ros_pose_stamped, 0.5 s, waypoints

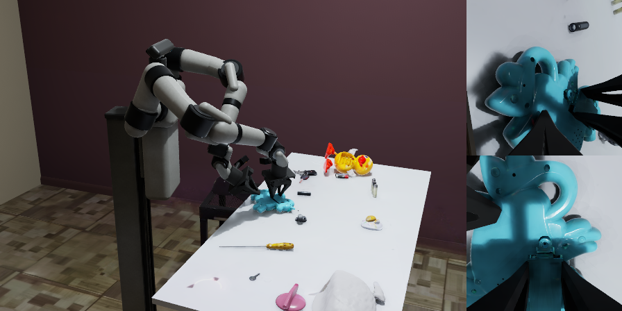R 452 -45 40, -10 17 -98, 83 56 1, 28. L 386 -28 38, 75 25 -61, 66 -30 69, 0. Base. Camera 592 -1750 807, -16 93 -34, 99 17 0
right_pose: {position: {x: 0.4523, y: -0.0451, z: 0.0398}, orientation: {x: -0.466, y: -0.879, z: -0.053, w: 0.086}}
right_gripper: {position: 0.0278}
left_pose: {position: {x: 0.3859, y: -0.0281, z: 0.0376}, orientation: {x: 0.692, y: 0.571, z: 0.413, w: 0.158}}
left_gripper: {position: 0.0000}
base: {forward: 0.0000, left: 0.0000, turn_left: 0.000}

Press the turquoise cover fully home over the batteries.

right_pose: {position: {x: 0.4516, y: -0.0449, z: 0.0385}, orientation: {x: -0.463, y: -0.881, z: -0.055, w: 0.087}}
right_gripper: {position: 0.0443}
left_pose: {position: {x: 0.3811, y: -0.0286, z: 0.0337}, orientation: {x: 0.694, y: 0.577, z: 0.402, w: 0.151}}
